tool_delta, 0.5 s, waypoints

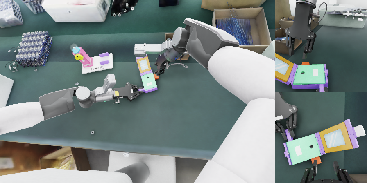R -36 681 360, -42 90 10, 11 -6 99, 38. L -121 722 269, 89 41 21, 23 -1 -97, 10. Camera 737, -17 92 34, 98 18 0

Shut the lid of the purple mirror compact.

R537519483460503556501 L500500500500500500490
